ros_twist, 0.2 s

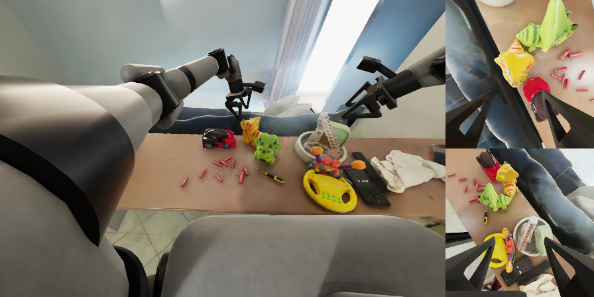R 458 -339 254, 34 43 -84, 79 -61 0, 89. L 604 -29 158, -16 -31 -94, -89 45 0, 90. Base. Camera 64 61 491, 69 -1 -73, 0 -100 0

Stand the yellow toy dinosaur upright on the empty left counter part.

right_twist: {linear: {x: 0.000, y: 0.000, z: 0.000}, angular: {x: 0.00, y: 0.00, z: 0.00}}
right_gripper: {position: 0.089}
left_twist: {linear: {x: -0.001, y: 0.008, z: -0.033}, angular: {x: 0.04, y: 0.02, z: 0.00}}
left_gripper: {position: 0.090}
cmd_vel: {linear: {x: 0.000, y: 0.000}, angular: {z: 0.00}}
